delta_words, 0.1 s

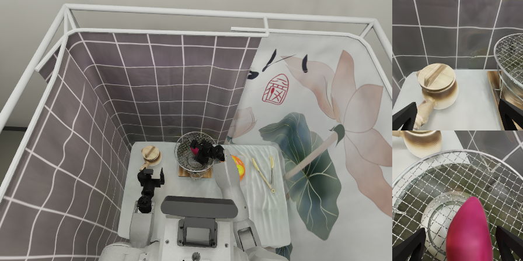R 24 1172 519, -54 76 37, 41 -15 90, 77. L -212 1162 408, 5 34 94, 100 0 -5, 89. Camera 1389, 1 87 49, 100 -2 0

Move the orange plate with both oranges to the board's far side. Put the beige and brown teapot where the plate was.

R right 25 up 35 near 21 tipaway 1 tipleft 1 open 1 L left 2 down 2
